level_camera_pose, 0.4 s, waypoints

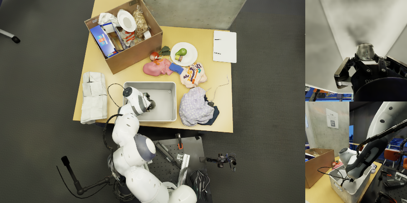R -20 1354 327, 37 93 -1, 0 1 100, 64. Camera 1428, 0 97 25, 100 0 0
R495839332537593499500501600064

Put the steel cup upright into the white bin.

R501842333567574500499501600025
